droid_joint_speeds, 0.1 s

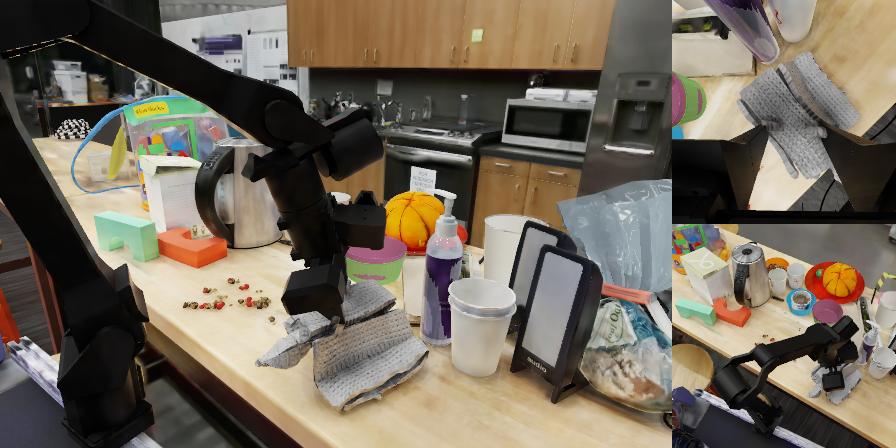R joints -28 74 46 -42 1 35, 239 -129 87, 29 -17 -94, -86 -47 -17, 53. Camera -166 -405 357, 78 54 -33, 57 -82 0

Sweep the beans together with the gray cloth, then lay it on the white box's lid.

[-0.03, -0.05, 0.20, -0.24, -0.04, -0.01, 0.46]
